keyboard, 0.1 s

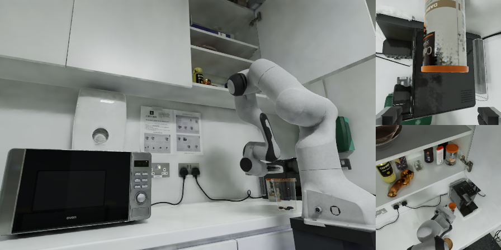R 489 -31 1279, 67 12 73, -73 0 68, 76. Camera 145, 1 -26 97, 100 4 0

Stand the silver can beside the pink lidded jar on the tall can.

> a1 r23 s6 q1 z2
